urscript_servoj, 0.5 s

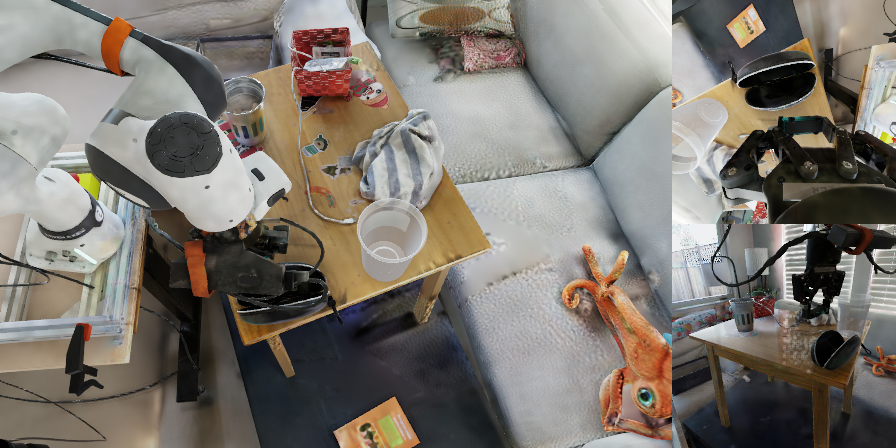R joints -28 -13 -1 -126 6 112 -113, 426 -212 132, 3 11 -99, -99 15 -2, 60. Camera 539 -530 838, 3 45 -89, 100 -8 0
servoj([-0.4879, -0.2330, -0.0236, -2.2005, 0.1130, 1.9516, -1.9692])
rq_move(81)

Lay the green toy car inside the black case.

servoj([-0.4843, -0.0087, -0.0844, -1.9496, 0.1234, 1.8489, -2.2954])
rq_move(115)
